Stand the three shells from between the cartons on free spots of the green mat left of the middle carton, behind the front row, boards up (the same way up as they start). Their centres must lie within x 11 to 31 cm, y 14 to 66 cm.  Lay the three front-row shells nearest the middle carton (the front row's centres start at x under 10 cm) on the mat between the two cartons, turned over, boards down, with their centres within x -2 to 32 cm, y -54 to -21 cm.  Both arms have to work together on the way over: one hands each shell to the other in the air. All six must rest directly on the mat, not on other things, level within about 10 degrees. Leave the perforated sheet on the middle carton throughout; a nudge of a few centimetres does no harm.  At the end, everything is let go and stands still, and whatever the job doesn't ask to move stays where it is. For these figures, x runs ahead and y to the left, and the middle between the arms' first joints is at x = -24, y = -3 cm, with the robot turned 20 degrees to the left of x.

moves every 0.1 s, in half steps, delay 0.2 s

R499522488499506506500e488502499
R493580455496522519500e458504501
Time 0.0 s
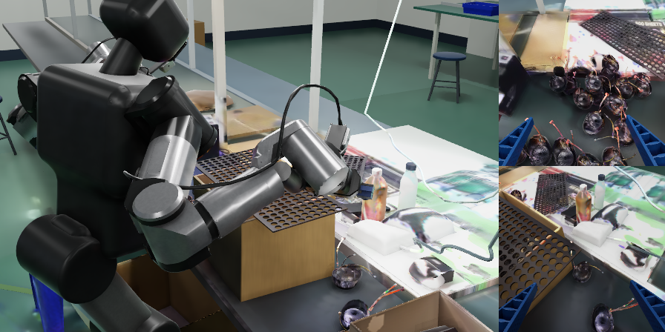C523 R547638526532557576592499462101e468614448 L447637687569558544553502415101e353633636

R472648417492542535500e418504508
R437688395489552546500e393502515
R407684398489552546500e390496521
R402650417490544537500e404492525
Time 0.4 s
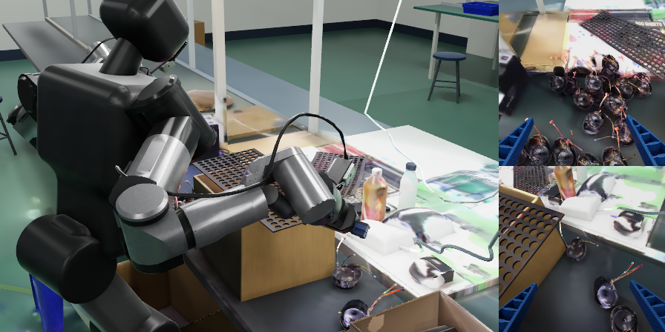C523 R544658514537566566582511443101e459615449 L447637687569558544553502415101e353633636

R426592450493528523500e436492520
R464536482499510510500e473496509
R490506497
hold
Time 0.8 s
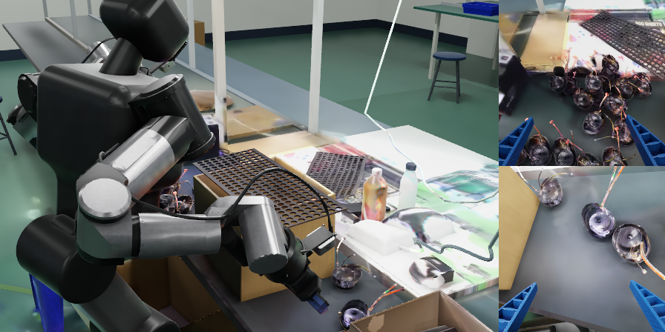C523 R529683500536577552561523424101e442614453 L447637687569558544553502415101e353633636

hold
hold
R506504497500502498500e500500500
R517516494497508494500e500506502
R533530488497512490500e502512504
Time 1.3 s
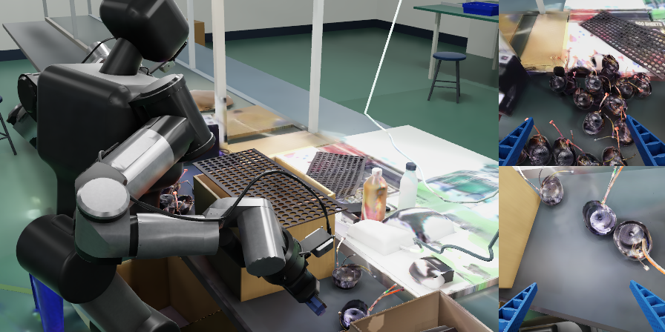C523 R528684500536577552560523424101e442614453 L447637687569558544553502415101e353633636

R543538485498516486500e503518506
R548546482498518480500e503522506
R546550484497518478500e503524508
R541550489495516478500e503526510
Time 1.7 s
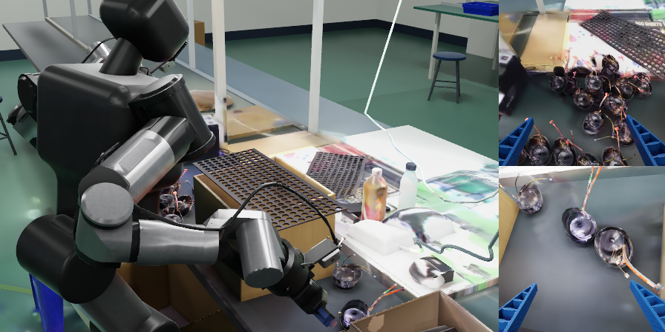C523 R538691496551573545553514417101e442617454 L447637687569558544553502415101e353633636

R534544494495514478500e503526510
R525538503498510480500e503524510
R517530506498506482500e503520508
R511522509498502486500e503516506
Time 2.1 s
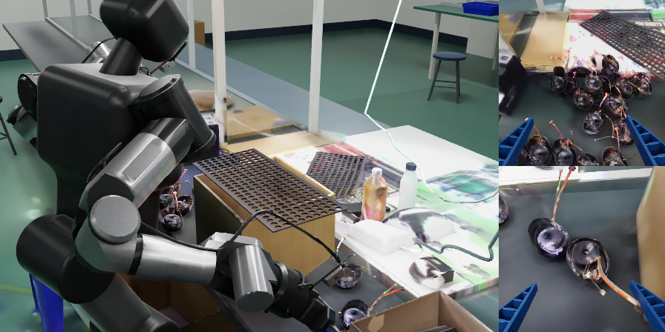C523 R545699494565566537547504412101e442621456 L447637687569558544553502415101e353633636

R505514507499502492500e502510504
R501506506e500504502
R500500504
hold
